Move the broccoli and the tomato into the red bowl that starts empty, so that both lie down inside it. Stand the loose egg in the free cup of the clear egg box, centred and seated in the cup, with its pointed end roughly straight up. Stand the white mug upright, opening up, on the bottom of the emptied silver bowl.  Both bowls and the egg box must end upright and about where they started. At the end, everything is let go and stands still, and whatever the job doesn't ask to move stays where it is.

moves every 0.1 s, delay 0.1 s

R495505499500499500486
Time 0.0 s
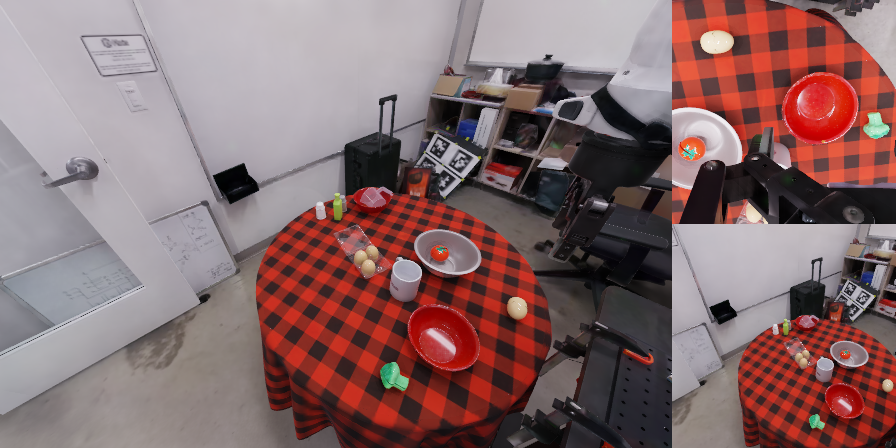C539 R586577322497600496439495421087e666470244

R490511497500499500486
R476526493501497500488
R462539489501495500500
R448556483501494499500
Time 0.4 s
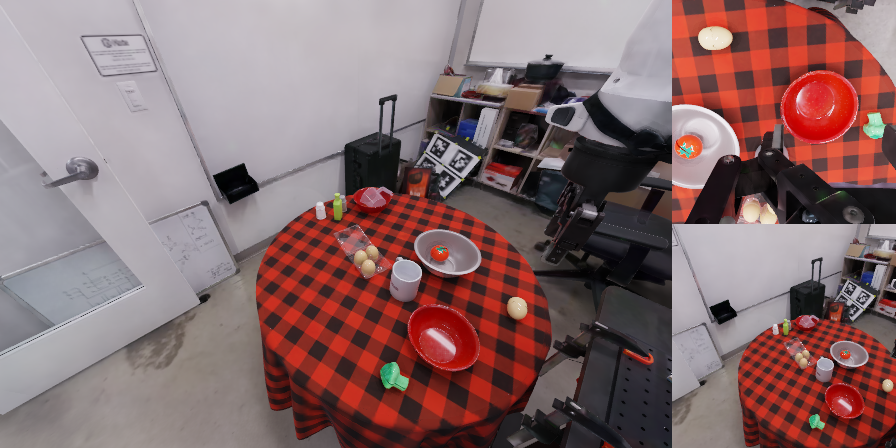C539 R582581322497600497442496419073e661468248

R439567480500493499500
R434574479500493499500
R432577480499493499500
R429577482499493498500
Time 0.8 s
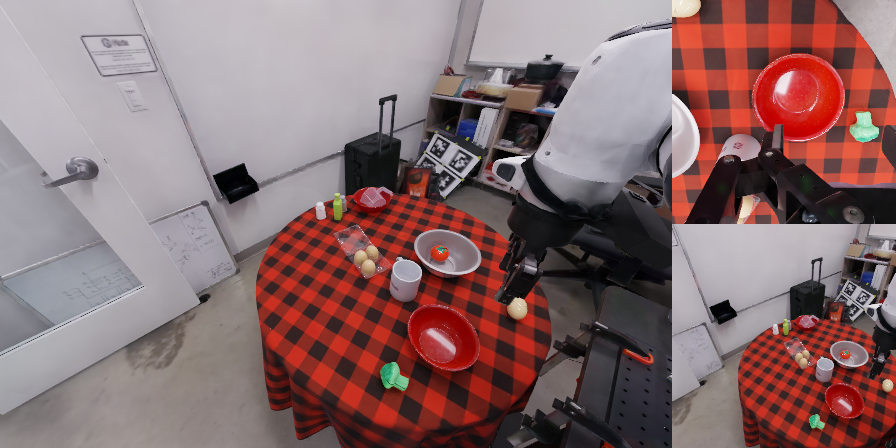C539 R565600315498600500450498414073e644466261

R427577483499493498500
R426577484500493498500
R426578485500492498500
R432573486500493499500
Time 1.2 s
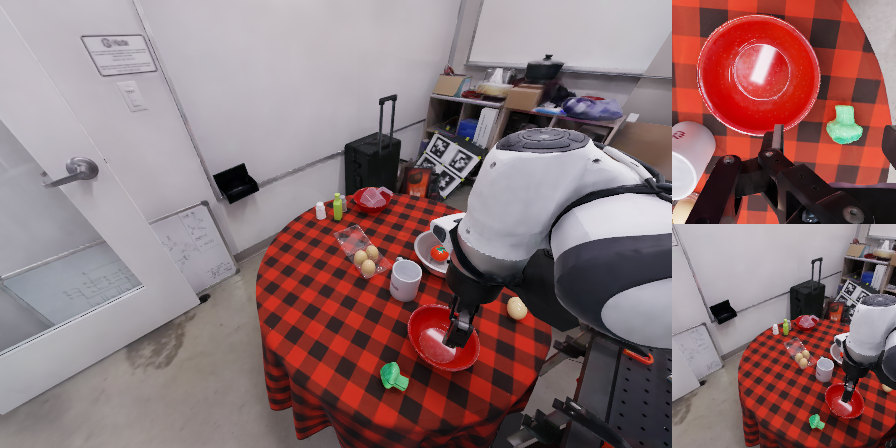C539 R548619310499600499456499410073e622470275

R437567488500494499500
R451551493501496499500
R464538498502497500500
R478521502
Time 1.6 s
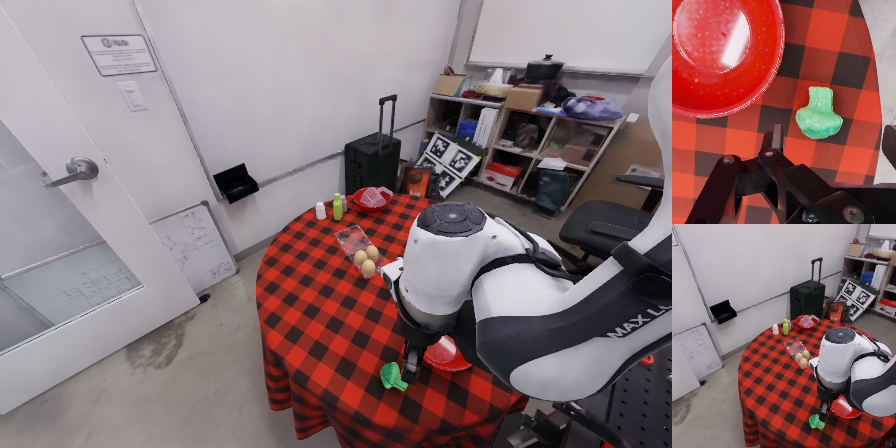C539 R532637304500600498463499407073e601482285

R488510504
R494502505
R497499504
R499499503
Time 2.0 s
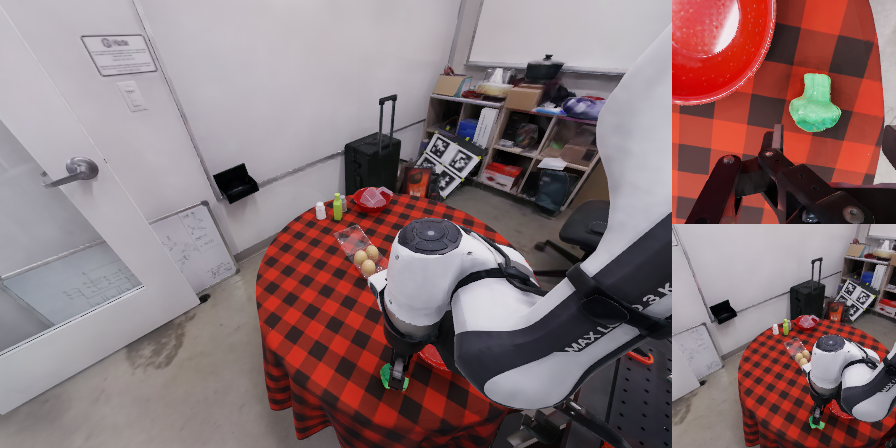C539 R528641304500600499464499407073e596486286

R500500502
hold
hold
hold
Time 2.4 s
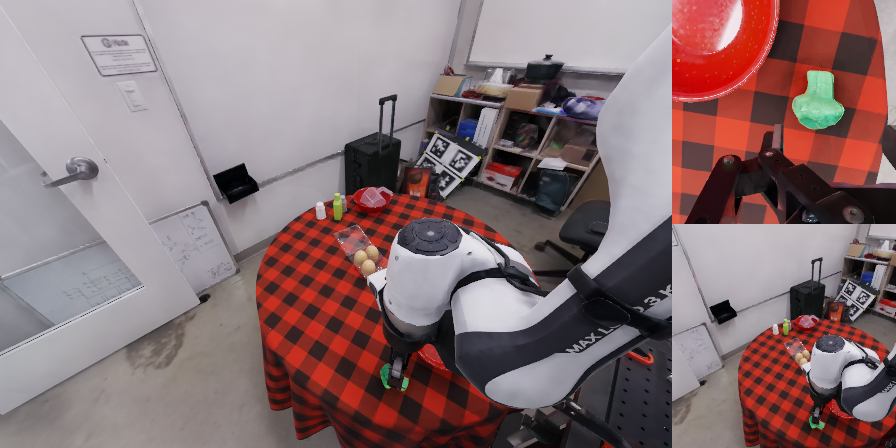C539 R527641305500600500464500407073e596486286

hold
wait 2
R501507500
R500515501
R499529501
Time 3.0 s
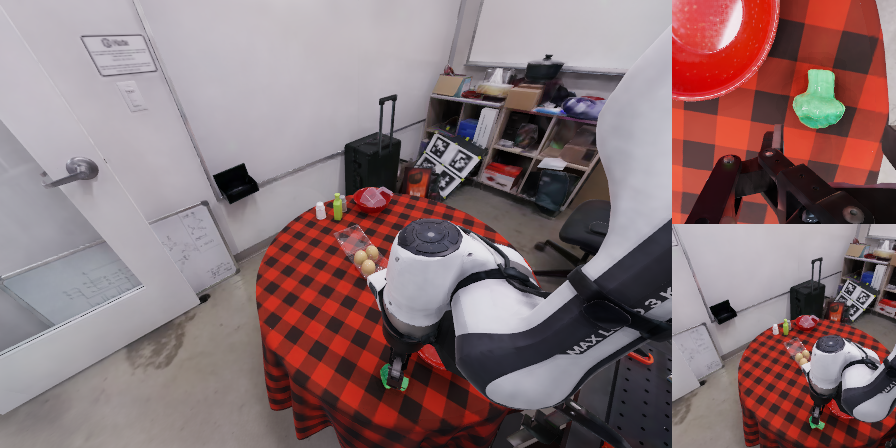C539 R527641305500600501464500407073e595487286

R498541501
R497545501
R495546501
R494539501
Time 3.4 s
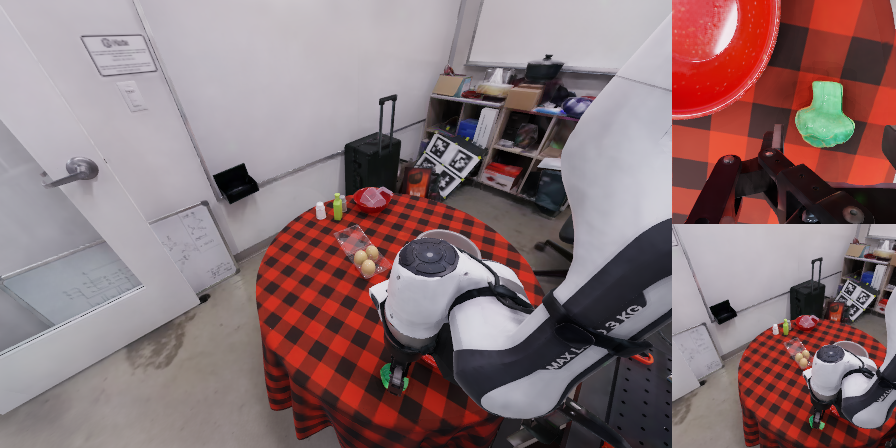C539 R528651305500600501464500407073e590492287

R494533502
R494524502
R495517502
R495510502
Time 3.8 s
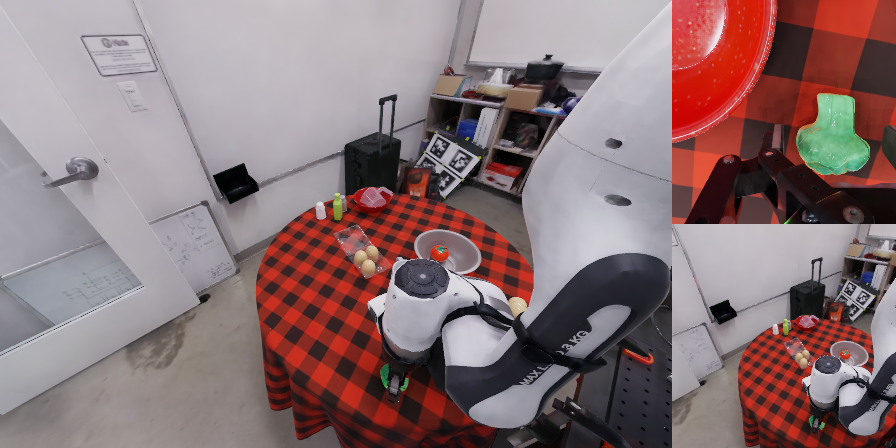C539 R528660305500600500464500407073e585499289

R496505501
R496503501
R497502501
R497502501
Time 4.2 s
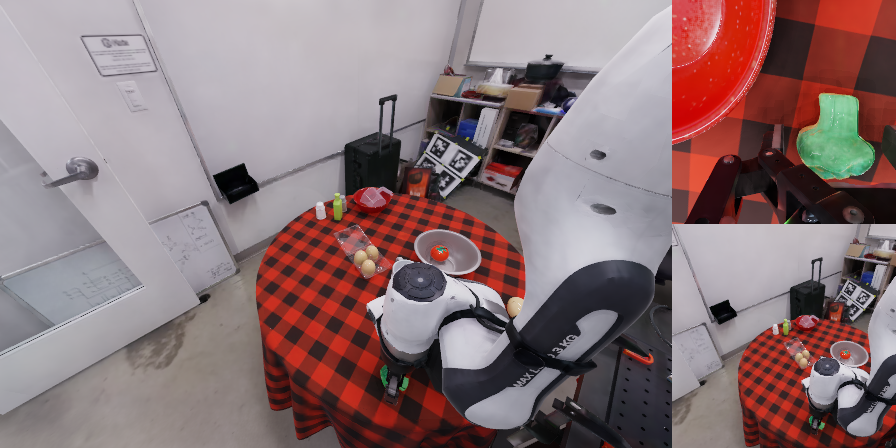C539 R527662305500600500464500407073e584501289

R498502501
R498502500
hold
hold
hold
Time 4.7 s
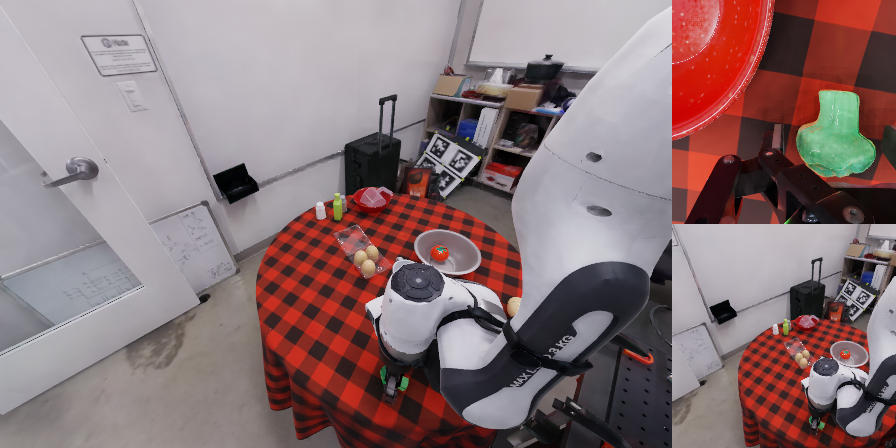C539 R527662305500600500464500407073e583501289

hold
hold
hold
R501499500499500499460
R501499500499500499460
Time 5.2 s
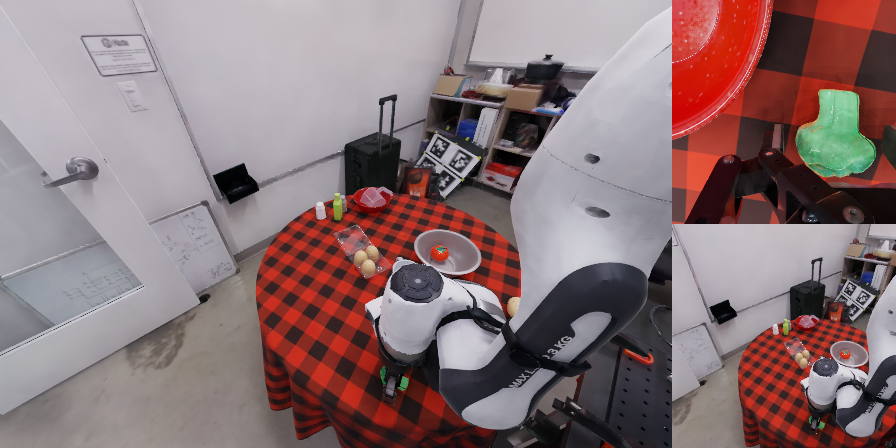C539 R527662305500600500464500407072e583501289

R501499500499500499460
R502499500499500499460
R502499500499500499460
R502499500499500499460
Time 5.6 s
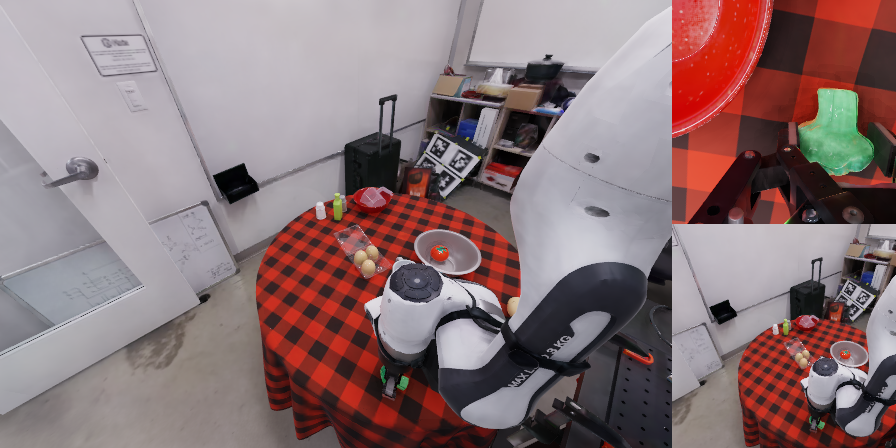C539 R527662306500600500464500407054e583501289

R502499499499500499460
R502499499
R501499499
hold
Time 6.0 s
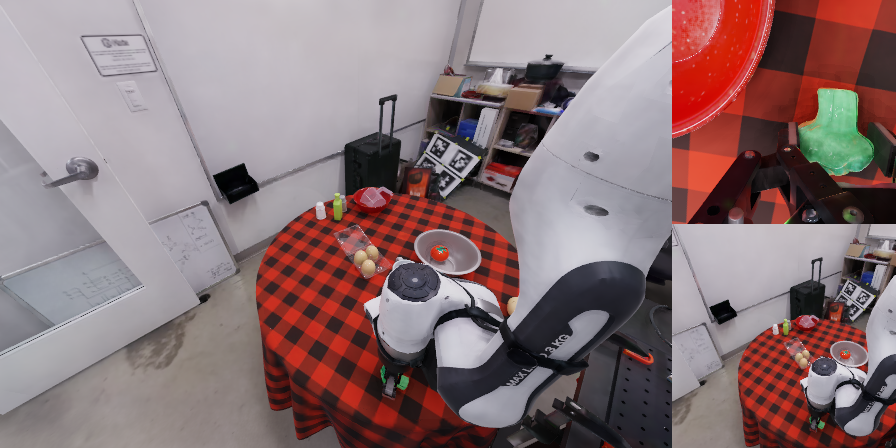C539 R527662306501600500463501407054e583501289

hold
R501496499
R501493499
R500485499
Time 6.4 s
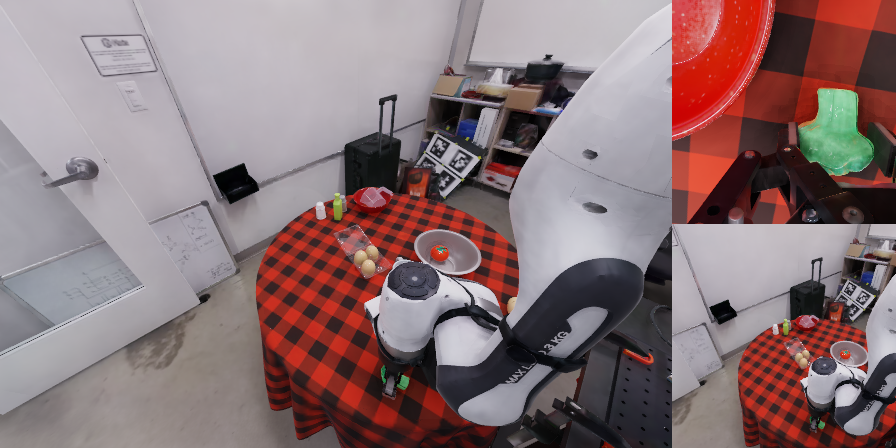C539 R527662306501600500463500407054e584501290

R500477499
R503467501
R508459502
R524459508
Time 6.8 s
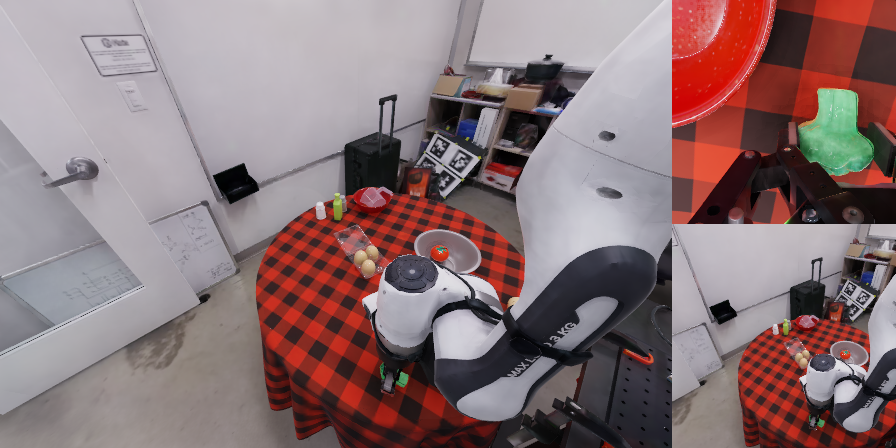C539 R526658306501600500463500407054e586498290

R539461513
R555466520
R566469524
R571471526
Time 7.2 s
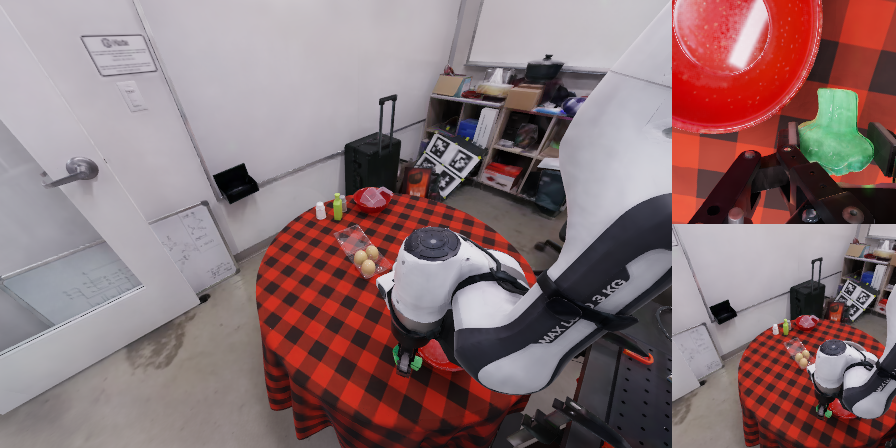C539 R536649312502600500463500407054e595490291

R573472527
R564475523501499504490
R554478520502499504490
R538482512502499504490
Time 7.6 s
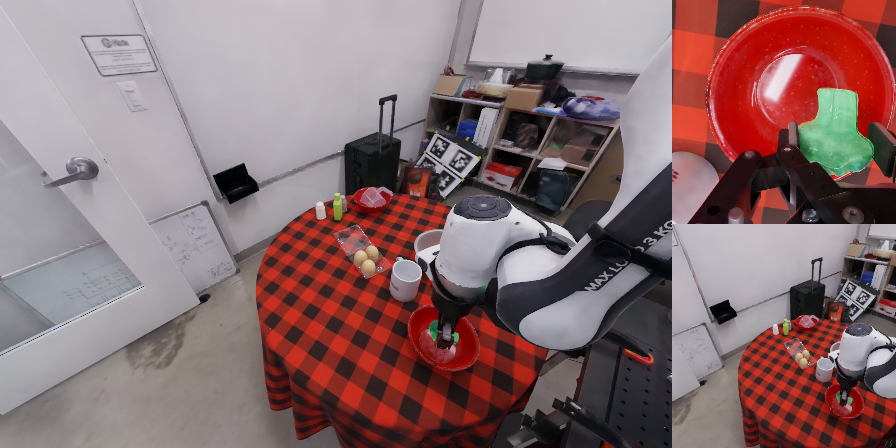C539 R557643322504600498463500407054e606482294

R524486507502499504490
R511489503502499504490
R502492500502499504490
R497493499502499504490
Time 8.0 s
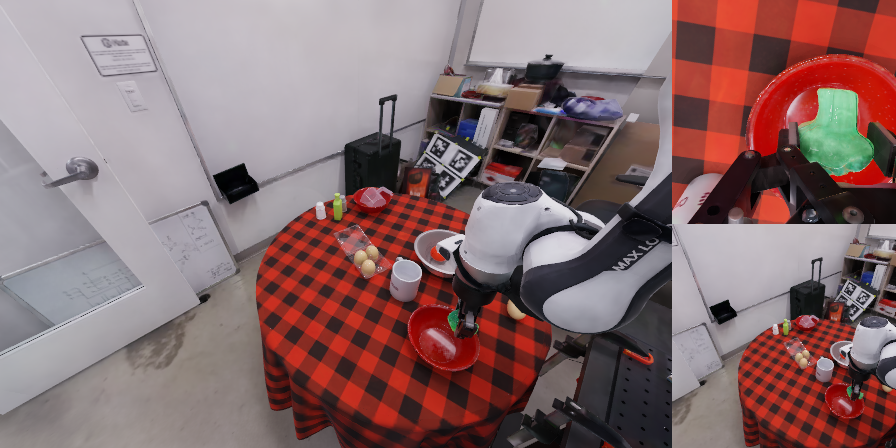C539 R567641325504600498463500407054e612479294

R496494499502499504490
R496494500503499504490
R496494501503500504490
R498495500502500503490
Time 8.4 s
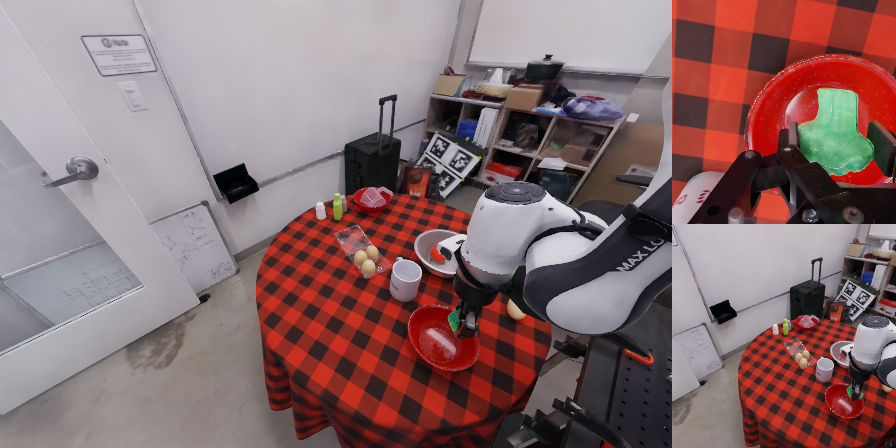C539 R566640325502600499463500407054e613479293

R499496500
R500497500
hold
hold
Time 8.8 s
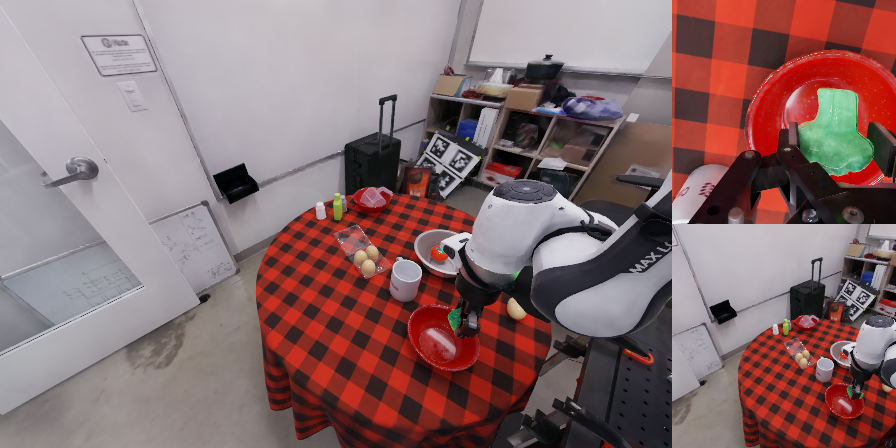C539 R566639325501600500463500407054e614478293

hold
hold
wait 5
R499507500
R498512500
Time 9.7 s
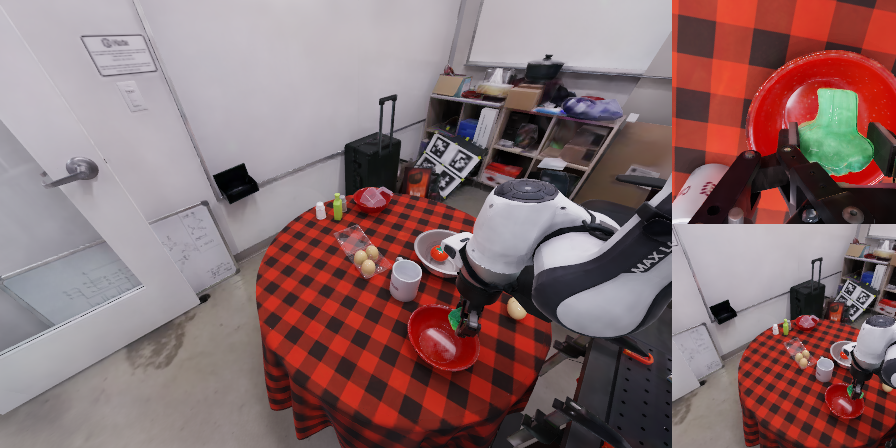C539 R566639325501600500463500407054e613478292

R497525499
R496536498
R496543499
R495546500
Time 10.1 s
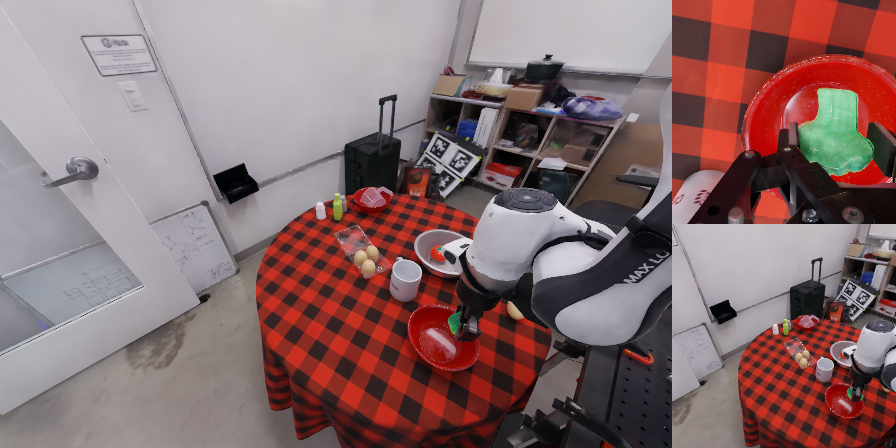C539 R566643324500600500464500407054e610481294

R494543502
R494540504
R493534504
R493529504
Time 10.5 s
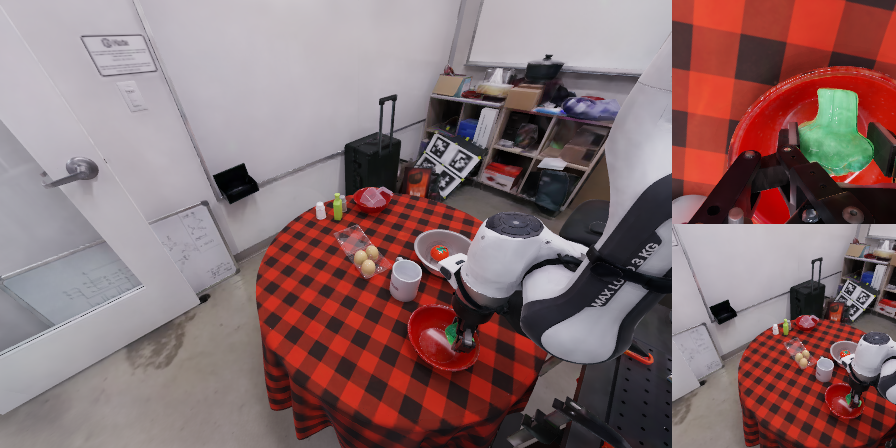C539 R567654324500600500464500407054e602488299

R494523503
R494518502
R495513502
R495510501
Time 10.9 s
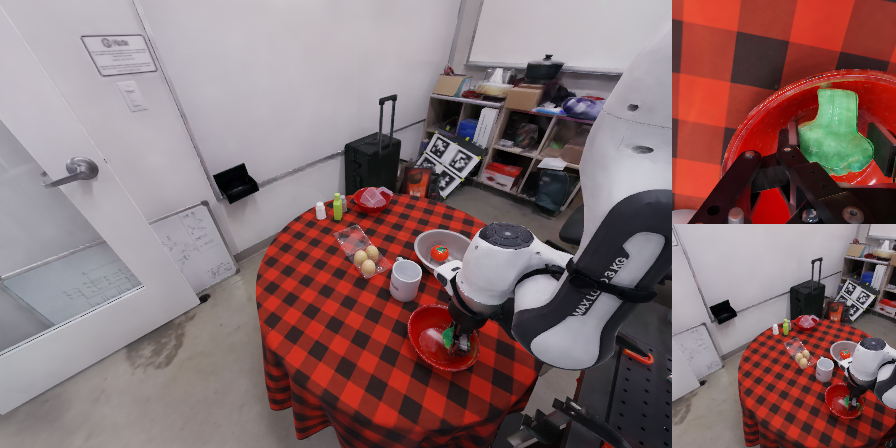C539 R566659324501600500464500407054e599492301

R496508501
R496507500
R496506500
R496506500
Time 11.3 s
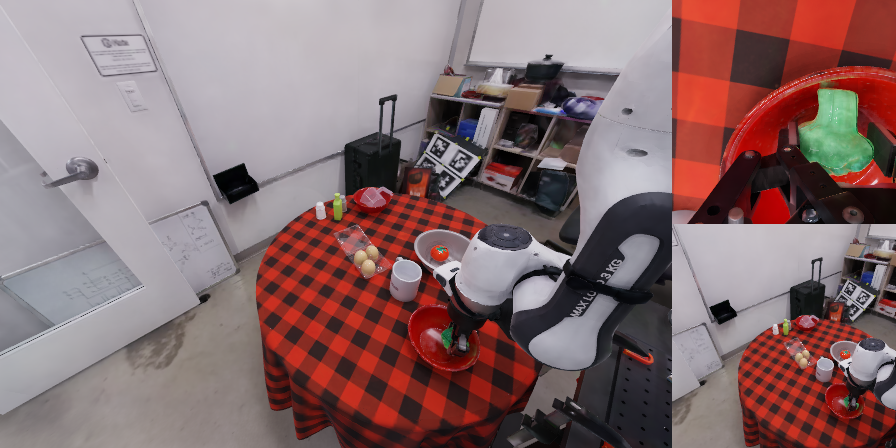C539 R566659324500600500464500407054e598493301

R497506500
R498505501
R499503500
R501502500
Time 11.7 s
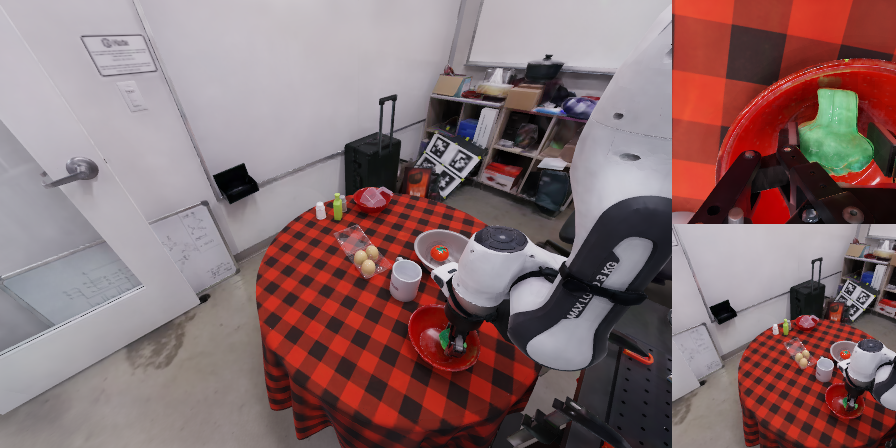C539 R565661324500600500463500407054e597494302

hold
hold
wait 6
R501500499500500500514
R501500499500500500511
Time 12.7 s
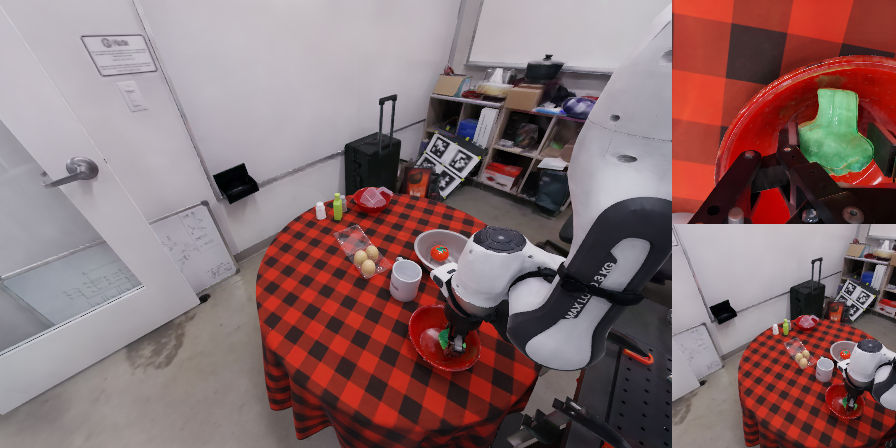C539 R565661324501600500463500407054e597495302

R501500499500500500511
R500499499500500500506
R498497500
R497496501
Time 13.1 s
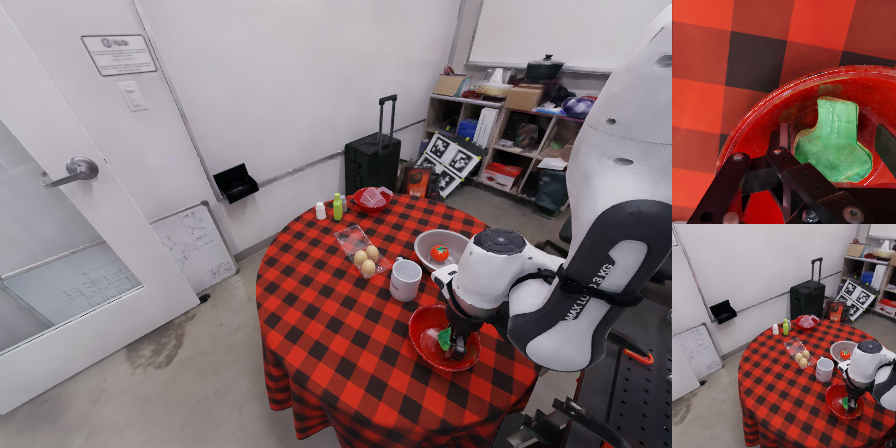C539 R566662324501600500463500407065e597495303

R497496501
R497496501
R498496500
R498496500
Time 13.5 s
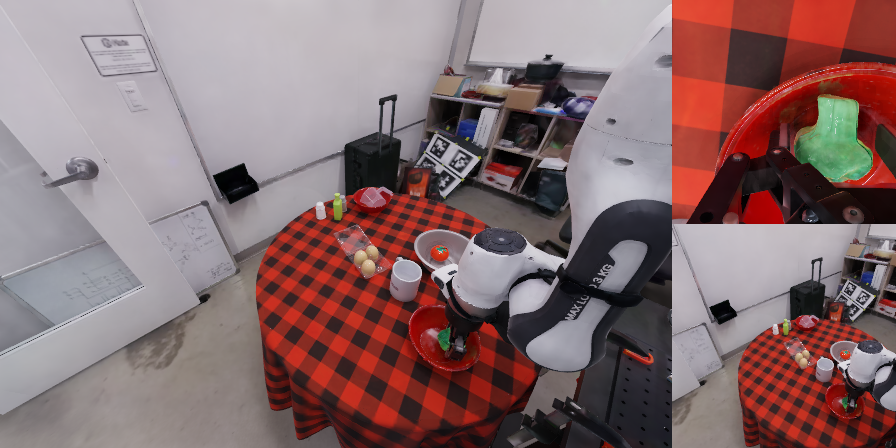C539 R566662324501600500463500407065e597495303

R499497500
R499493500
R501489499
R502476498
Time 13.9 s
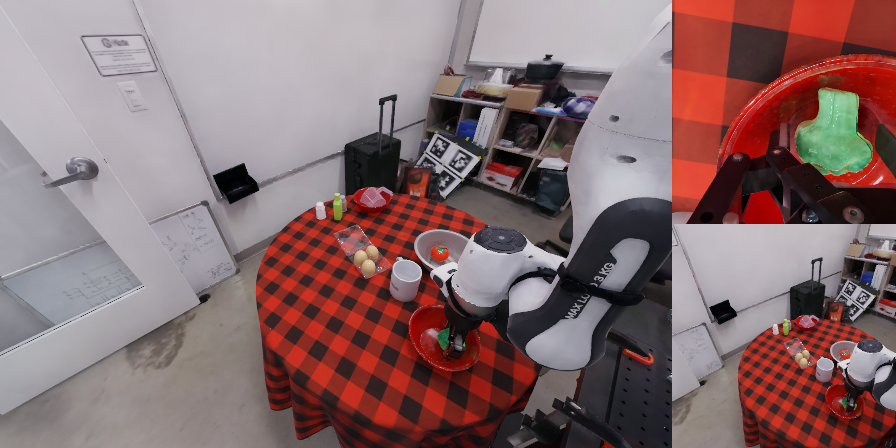C539 R564660325500600501463501407065e598493301

R503465497
R508453507499505499500
R512445519498510499500
R520451543498521499500
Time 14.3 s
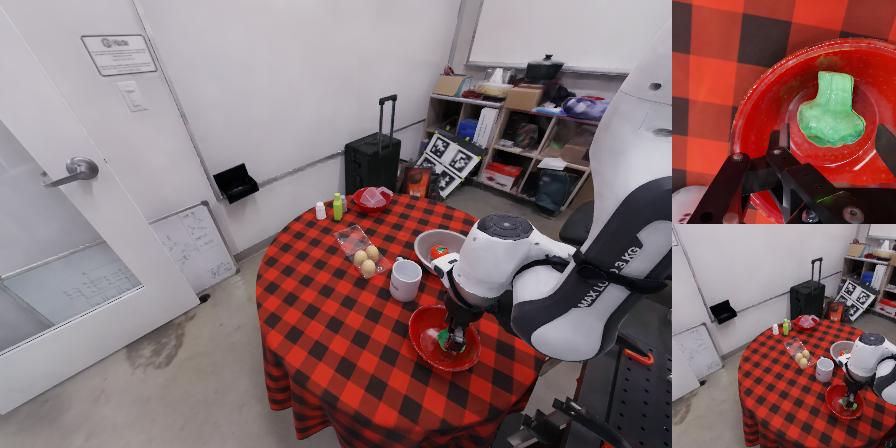C539 R563652327499600502462501408065e602488299

R526460563498530499500
R529473576497536499500
R526485582497539500500
R522494586497541500500
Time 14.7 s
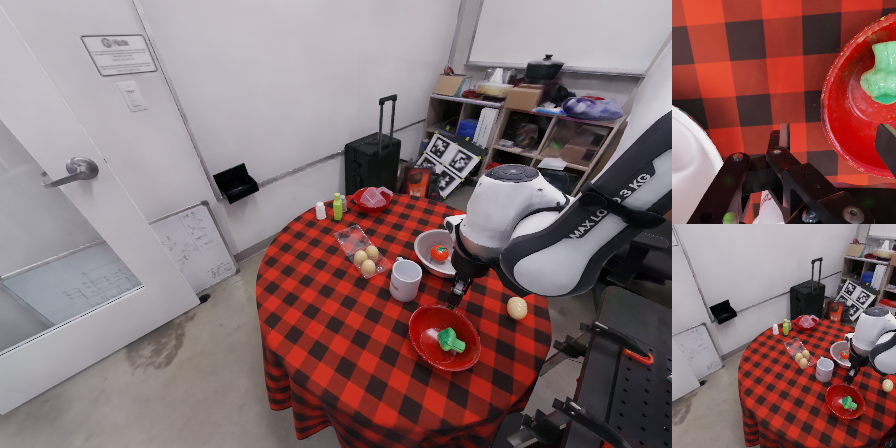C539 R570639346500600502437502422065e614481299

R520500587497541500500
R518507588497541500500
R517512588496541500500
R515516581496537500500
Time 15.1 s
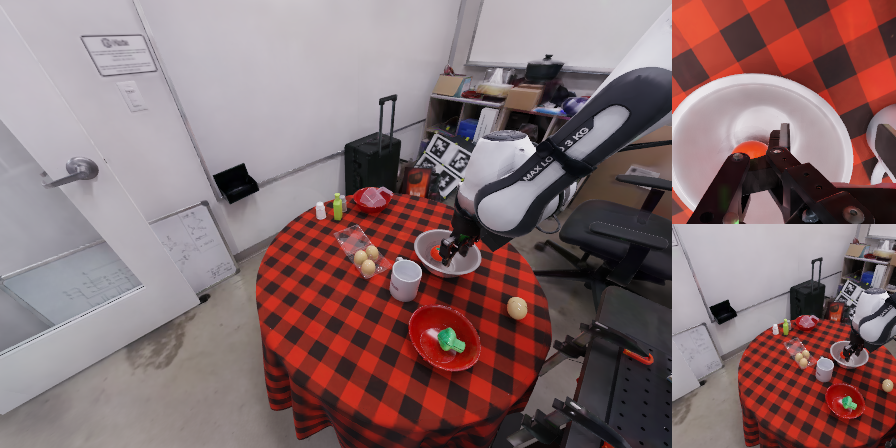C539 R578635372500600503411501454065e617484305

R513518574496533500500
R508519556496526500500
R504518541496519500500
R499517523496512501500
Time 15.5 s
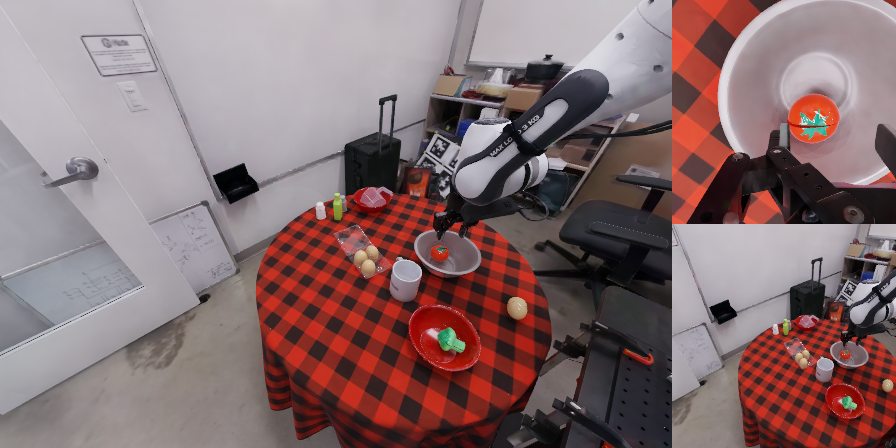C539 R583635393501600503401501484065e616490313

R497515511497507501500
R498513504497504501500
R499511501496503501500
R499510500496503501500
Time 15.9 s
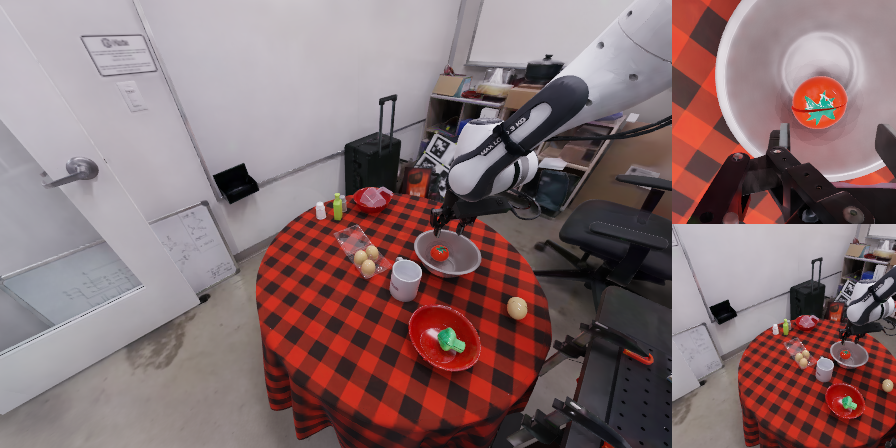C539 R583637397501600503401501490065e615493316

R499510500496502501500
R499509501497502500500
R500507501
R499504501
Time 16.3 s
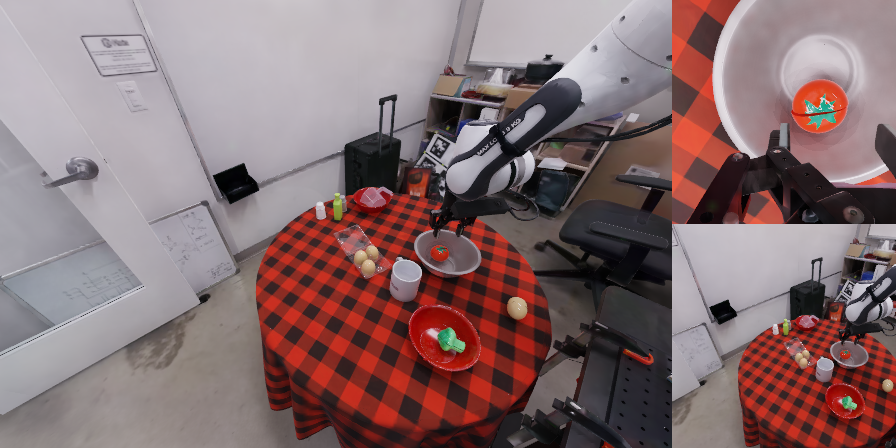C539 R583639397501600500400501492065e614495317

hold
hold
R499498499
R499498498
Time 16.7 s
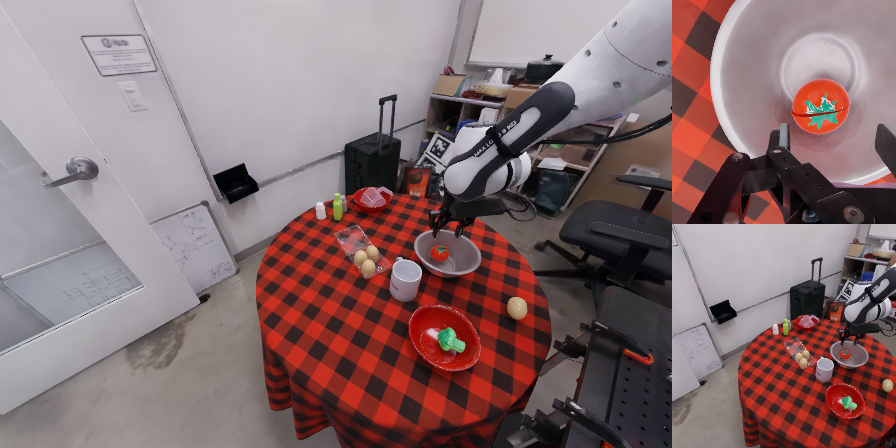C539 R583640398501600499400501493065e614496317

R500499498
R500499498
R501499498
R501499499
R501499499
R501499499
R500506499500499500512
R500513500501499500512
R500528502501499500510
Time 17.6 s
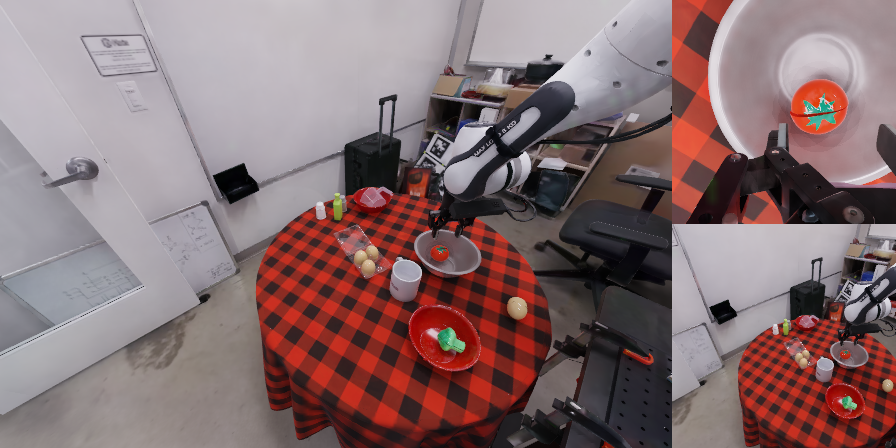C539 R583640397500600499400500493072e614496318

R500541504
R499547507
R498549509
R497543511
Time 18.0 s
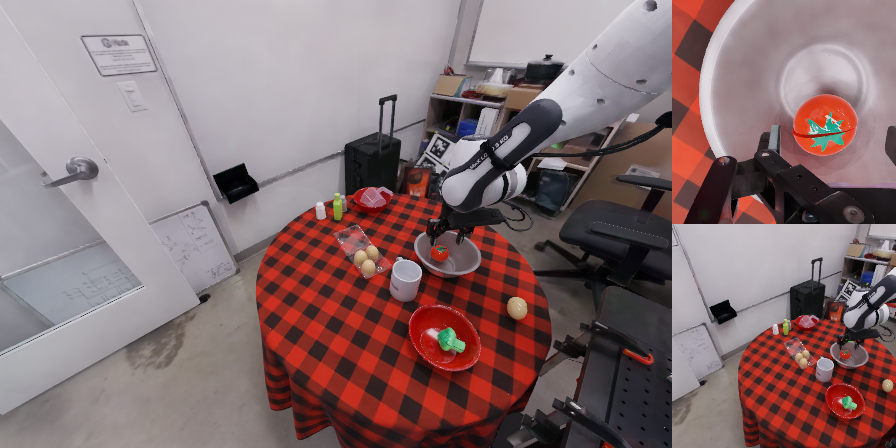C539 R583650396501600498400501493077e612501321

R496536511503499501500
R496527511503499501500
R496520511503499502500
R497513510503499501500
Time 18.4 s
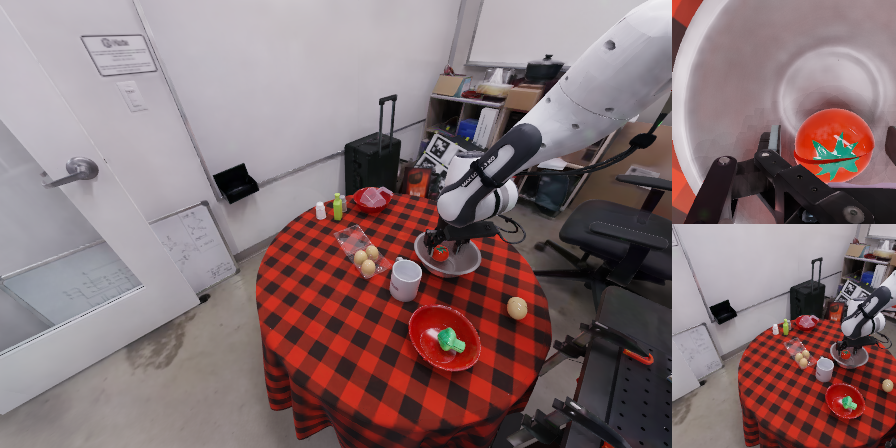C539 R583658396501600498400501493077e611507324

R497508510502498501500
R498506509502498501500
R498505508502498501500
R499505506
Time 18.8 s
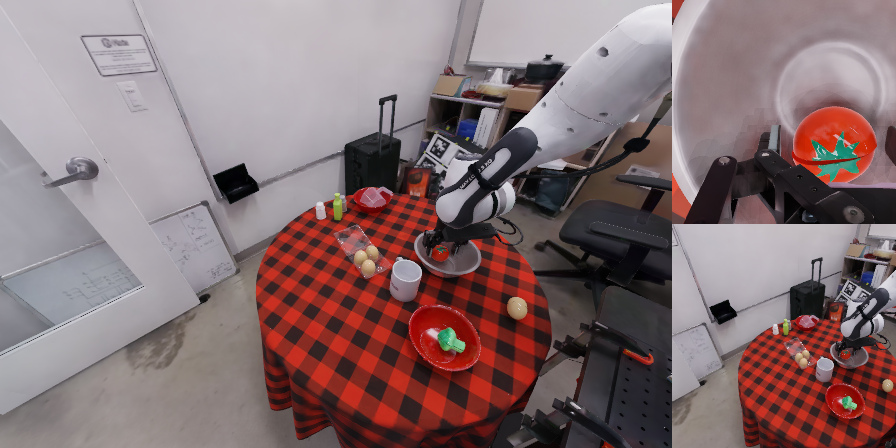C539 R583659397501600498400501493077e610509325

R499506506
R499506505
R499505504
R499503503
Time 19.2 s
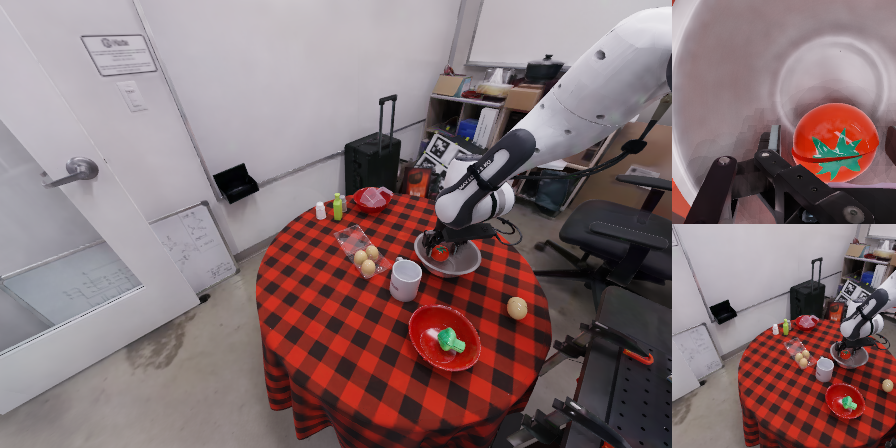C539 R583660398500600499400500492077e610510326

hold
hold
hold
hold
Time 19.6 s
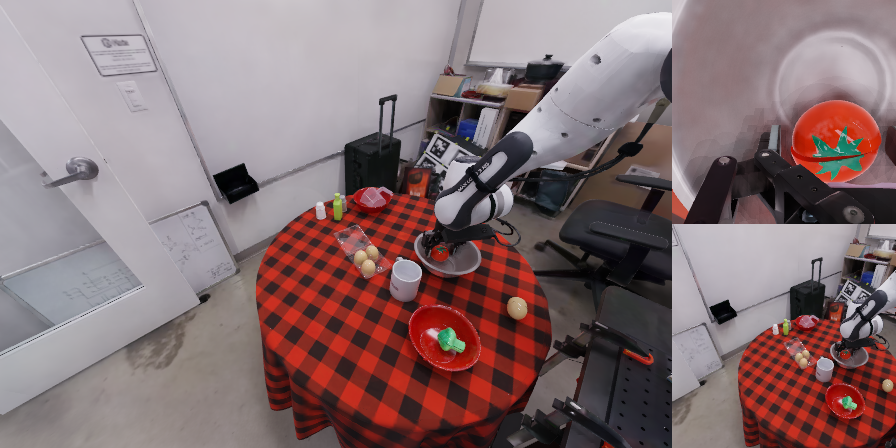C539 R582661399500600500400500492077e610511326

hold
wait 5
R500499499500500500460
R500499499500500500460
R500499499500500500460
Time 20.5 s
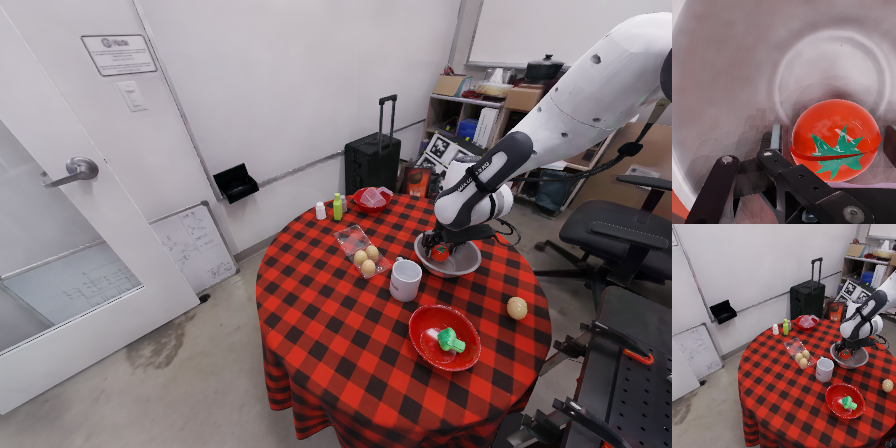C539 R582661399500600500400500492070e610510326

R500499499500500500460
R501499499500500500460
R501499499500500500460
R501499499500500500460
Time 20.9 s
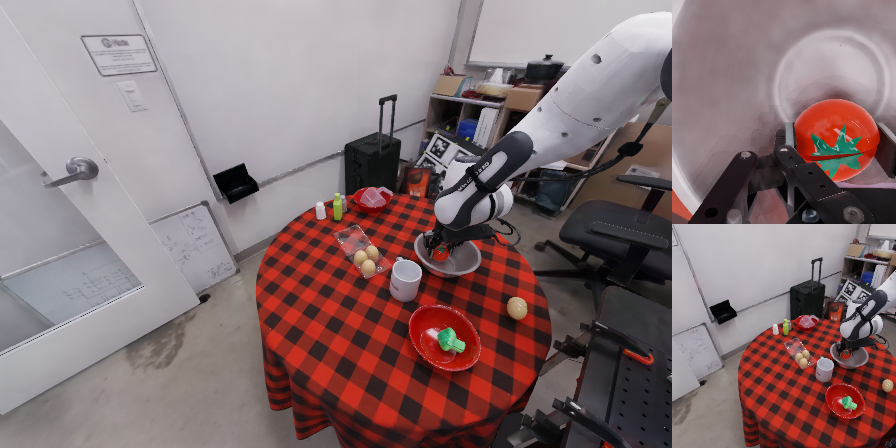C539 R582661399500600500400500492058e610510326

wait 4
R501495499
R501492498
R501482498
R501473498
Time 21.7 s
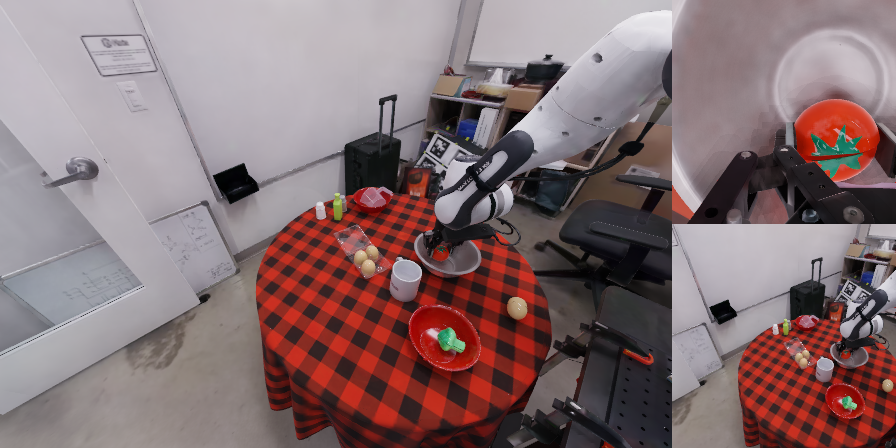C539 R582660399500600500400500492057e610509326

R500461496
R501451493
R497444479498494498490
R492440466498488498490
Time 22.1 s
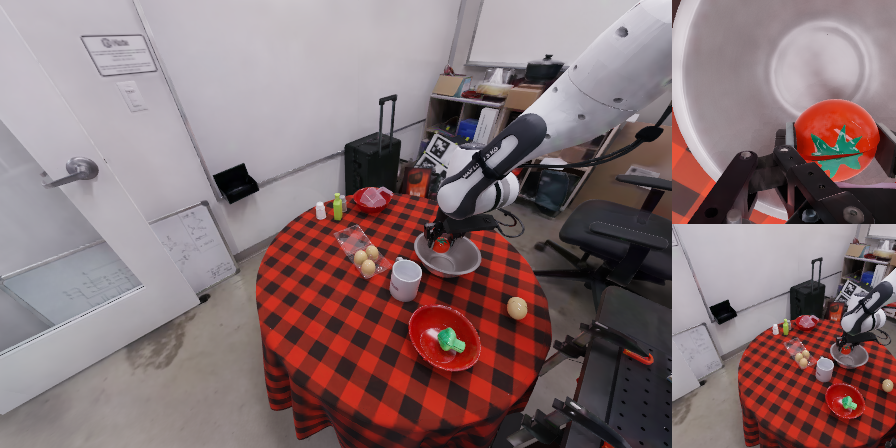C539 R581651400498600501400498492057e612503322

R484446444498479497490
R477454427499472497490
R472469412499467497490
R470480406499464497490
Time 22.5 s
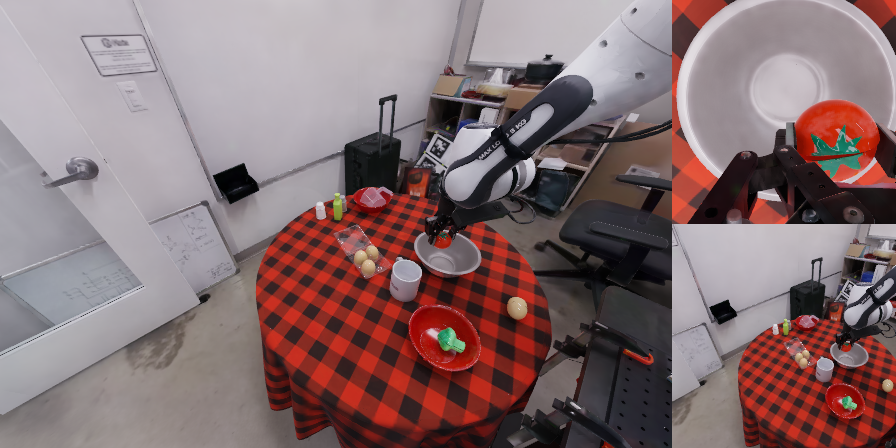C539 R574636386498600500404498472057e614491312

R470491407501462497490
R470498410502462498490
R470505414502462499490
R470509418502462499490
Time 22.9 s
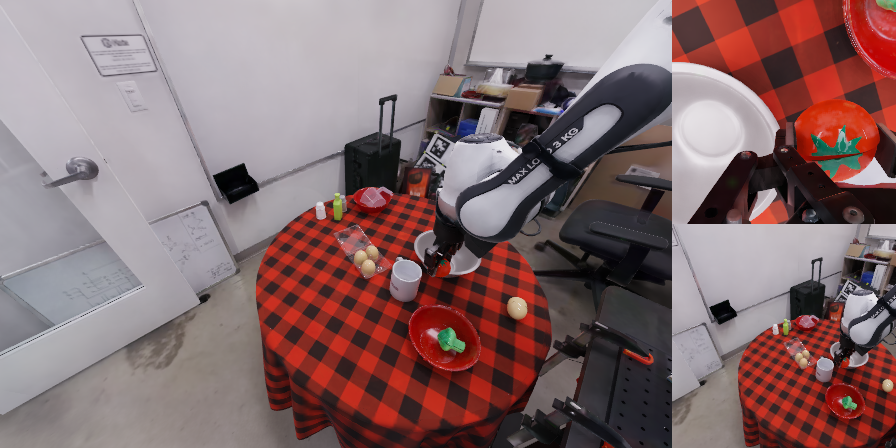C539 R563635357499600498422498438057e613483301

R473510430502466499490
R475510440502470500490
R481507459502478500490
R486505474502484500490
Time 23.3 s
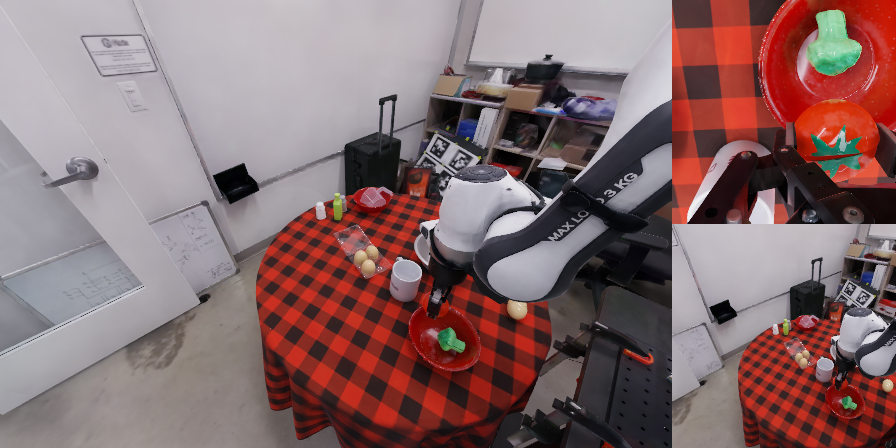C539 R554639333500600498447498415057e610482296

R492502490502491500490
R495501499502495500490
R497500504502497500490
R497500505502498500490
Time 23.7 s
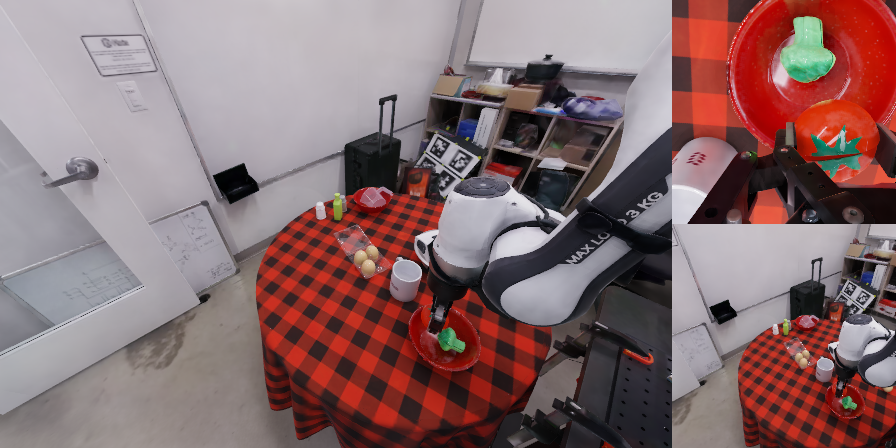C539 R553639327500600498455498410057e608481294

R497500505
R497500505
R498500504
R498500504
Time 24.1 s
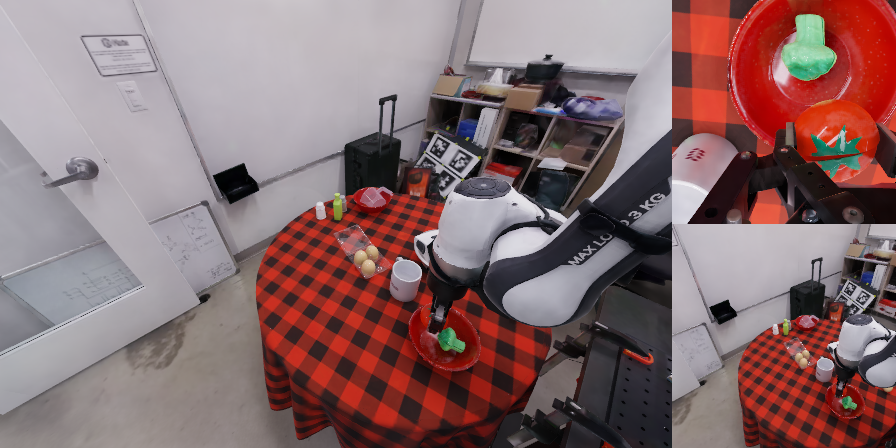C539 R552639328500600499457499410057e608481294

R498500503
R498500502
R497500501
R497500501
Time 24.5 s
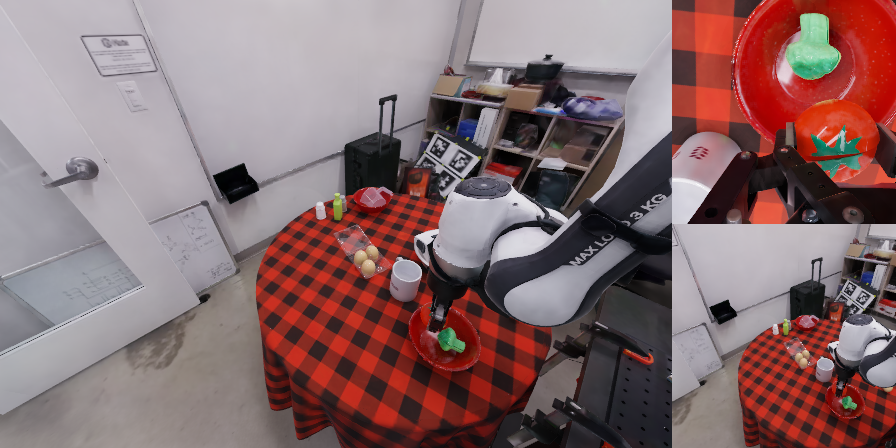C539 R552639328500600500457500410057e608481294

R498501501
hold
hold
hold
